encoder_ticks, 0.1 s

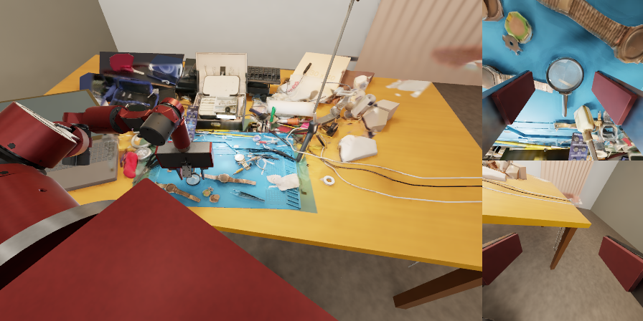R joints 74 -67 -79 -127 18 43 -8, 428 -425 89, 94 -1 -33, 9 -95 29, 92. L joints -109 -41 144 -142 -40 106 71, 365 449 38, 7 5 -100, -62 79 -1, 66. Torso joints 502. Base. Head 37 49. Camera 81 35 656, 53 39 -75, 60 -80 0
2895,1291,1145,600,2248,2532,1957,92,813,1578,3682,438,1596,3251,2861,66,502,0,0,2048,2470,2602

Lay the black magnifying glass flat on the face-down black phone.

2895,1291,1145,600,2248,2532,1957,92,821,1579,3682,441,1604,3245,2864,65,502,0,0,2048,2470,2602
